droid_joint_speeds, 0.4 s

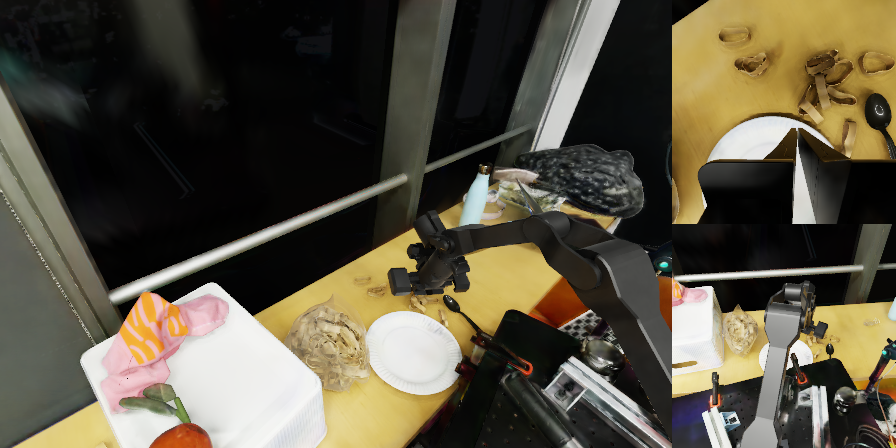R joints -23 145 103 -26 1 12, 501 -215 96, 33 -15 -93, -57 -82 -7, 1. Camera 230 356 698, 58 -59 -56, -70 -72 3

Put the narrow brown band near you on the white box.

[-0.28, 0.29, 0.42, -0.64, 0.06, 0.01, 0.69]
